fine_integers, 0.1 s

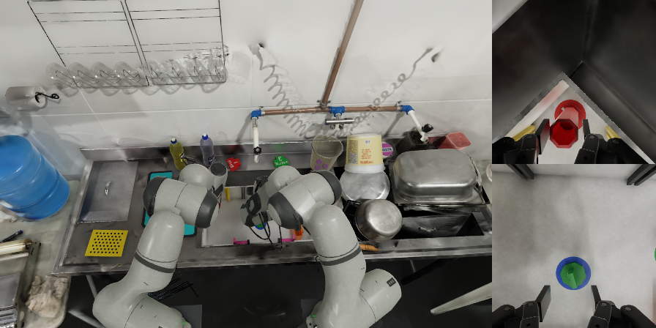R 484 -88 -130, -1 -1 -100, 9 -100 1, 53. L 601 152 -108, 16 16 -97, 71 -70 0, 44. Camera -122 16 1250, 56 -3 -83, -5 -100 0
48402,-8792,-13037,31323,1396,-98,5291,60146,15188,-10795,-28039,-11703,-3182,4423

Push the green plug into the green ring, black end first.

48386,-8773,-13043,31330,1408,-87,5181,60135,15176,-10767,-28048,-11700,-3172,4405
